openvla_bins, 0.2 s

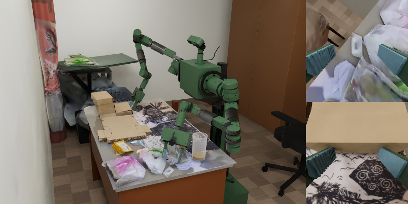R -170 36 2315, -47 86 17, -27 -33 90, 86. L 97 294 1521, -24 97 -6, -85 -18 49, 86. Camera 876, 0 -94 -34

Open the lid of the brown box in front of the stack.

127 120 125 128 128 128 255 128 128 128 128 128 128 255
